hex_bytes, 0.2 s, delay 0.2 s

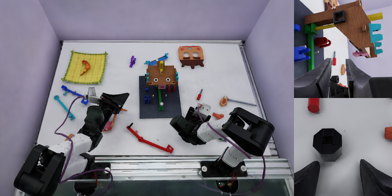R 270 936 427, 47 29 83, 87 -2 -49, 49. L -90 792 454, 38 7 92, 29 -96 -5, 19. Camera 954, 1 87 49, 100 -1 0

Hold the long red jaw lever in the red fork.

83B7206F883A6EF6FE652800800800800800800C5C
